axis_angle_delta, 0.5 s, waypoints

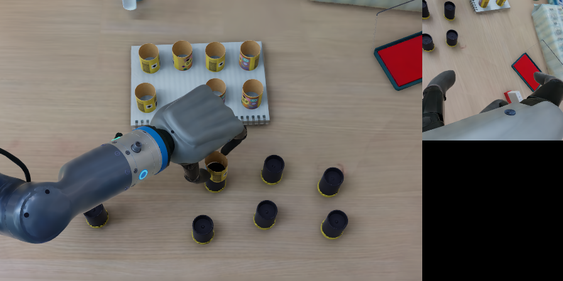R 306 -326 204, 48 47 -74, 87 -34 35, 96, tips 18 24 131, 16 154 144, 1 82 87, -17 76 79, -36 79 73. L 314 -12 77, -22 -31 -93, 77 -63 2, 32, tips 12 52 145, 14 121 143, 21 79 98, 37 78 84, 54 84 80. Camera -8 2 879, 41 -1 -91, 0 -100 1

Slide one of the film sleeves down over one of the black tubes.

left position: -0.1 0.0 -4.3; rotation: -0.02 0.72 -0.69 0.1; gripper: 3.0; thumb: 0.0 0.0 0.0; index: 0.0 0.0 0.0
